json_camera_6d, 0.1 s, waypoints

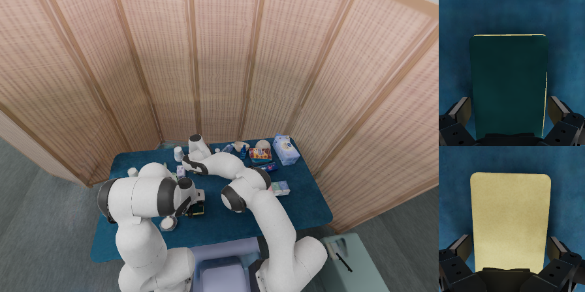R -145 158 1324, -2 63 78, 7 78 -62, 85. L -171 380 1139, -3 63 78, 13 77 -62, 85. Camera 1148, 3 -63 -78
{"right": {"position": [-0.145, 0.158, 1.324], "rotation": [0.997, -0.038, 0.061, 0.068, 0.779, -0.623], "gripper": 0.085}, "left": {"position": [-0.171, 0.380, 1.139], "rotation": [0.991, -0.083, 0.102, 0.128, 0.775, -0.619], "gripper": 0.085}}

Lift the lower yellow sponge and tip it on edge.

{"right": {"position": [-0.144, 0.158, 1.322], "rotation": [0.997, -0.037, 0.064, 0.069, 0.776, -0.627], "gripper": 0.085}, "left": {"position": [-0.173, 0.380, 1.139], "rotation": [0.991, -0.085, 0.104, 0.131, 0.773, -0.620], "gripper": 0.085}}
